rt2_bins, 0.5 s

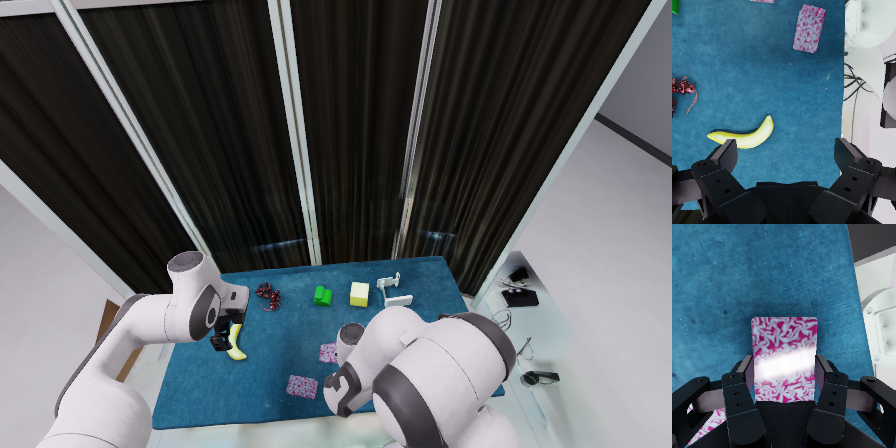R 269 -94 36, -3 0 -100, -97 26 3, 52. L 330 246 312, -1 -1 -100, -100 2 1, 85. Camera -46 -65 1108, 70 -1 -71, -4 -100 -4

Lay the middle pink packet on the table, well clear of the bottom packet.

0 128 118 120 128 128 128 144 128 128 128 128 128 128 0
